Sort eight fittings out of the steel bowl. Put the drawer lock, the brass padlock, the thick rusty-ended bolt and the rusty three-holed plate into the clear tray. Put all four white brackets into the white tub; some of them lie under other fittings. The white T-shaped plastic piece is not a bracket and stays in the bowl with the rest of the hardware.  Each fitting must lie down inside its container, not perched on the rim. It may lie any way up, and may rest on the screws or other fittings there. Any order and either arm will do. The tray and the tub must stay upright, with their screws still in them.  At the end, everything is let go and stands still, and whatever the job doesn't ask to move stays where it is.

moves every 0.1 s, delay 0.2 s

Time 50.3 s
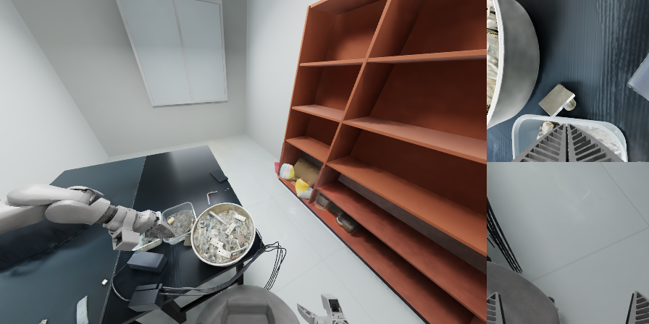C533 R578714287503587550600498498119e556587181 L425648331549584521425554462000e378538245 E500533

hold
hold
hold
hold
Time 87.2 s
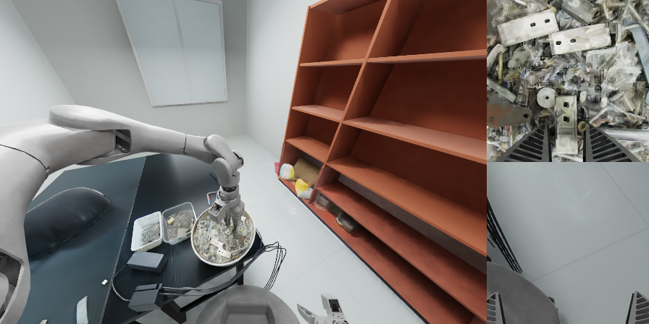C533 R577720287503587550600498498119e555593182 L488652338500600500416500555032e425521316 E500533

L500500501500500500468
L500500500500500500468
L499500500500500500481
L499500501500500500481
L499500500500500500481
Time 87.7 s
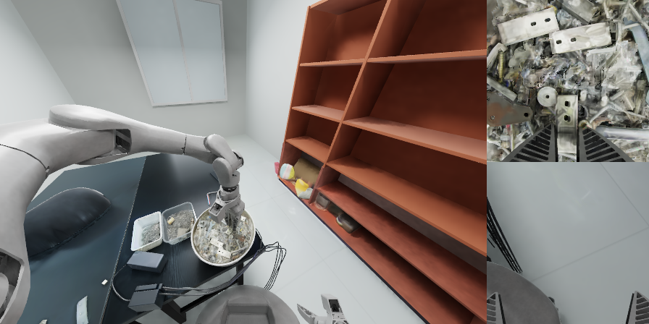C533 R577720287503587550600498498119e555593182 L488652338500600500416500555019e424520316 E500533

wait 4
L500492500
L500483501
L489472507499498500490
L478466514499496500490
L459477527500493500490
L446490534500490499490
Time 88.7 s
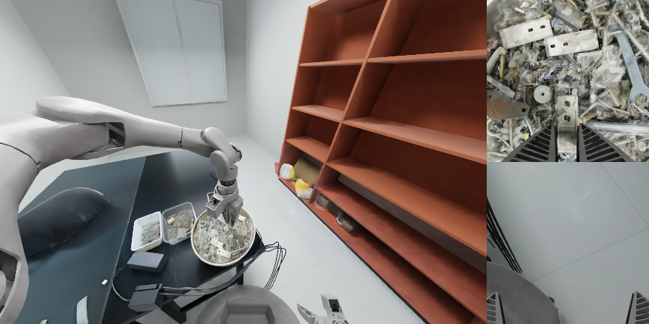C533 R577720287503587550600498498119e555593182 L485644340500600500416500554019e422517314 E500533

L438498534500489500490
L437499531500489500490
L435500520500489500490
L432500511500489499490
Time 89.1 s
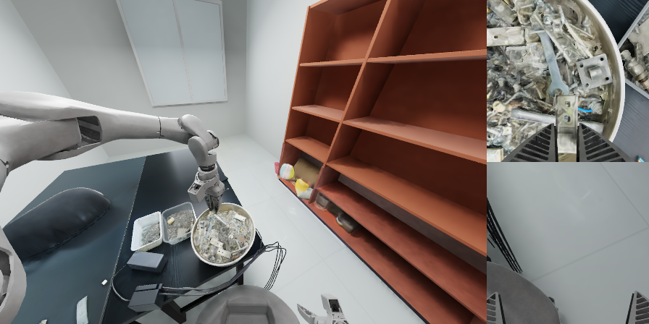C533 R577720287503587550600498498119e555593182 L461640355499600500409499541019e412515309 E500533

L431500503499489499490
L430500498499489499490
L431500490500489499490
L432500483500489499490
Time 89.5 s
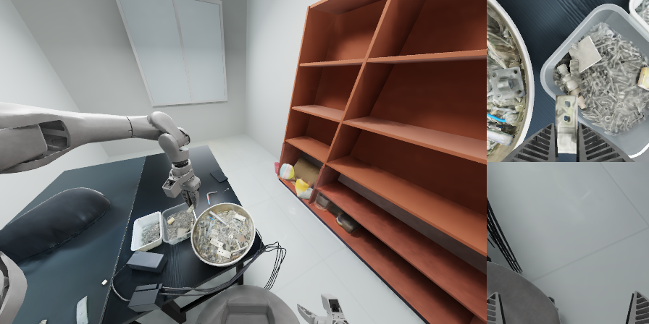C533 R577720287503587550600498498119e555593182 L437640358499600500404499529019e402517302 E500533

L437500473499489499490e471499463
L440500465499489499490e472499458
L444500466501489500490
L447505465500490500490
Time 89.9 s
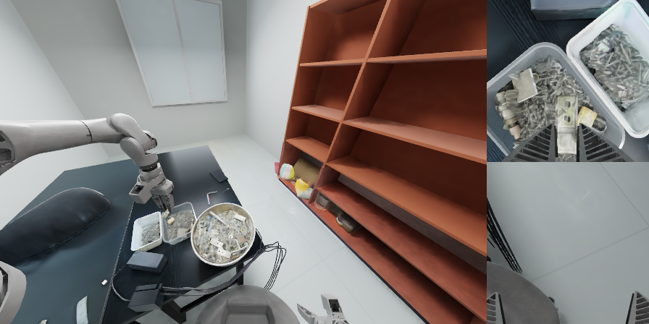C533 R577720287503587550600498498119e555593182 L407641349499600499401500513019e389519287 E500533

L462527473500493499490
L478545483500495499490
L493554489
L500552495
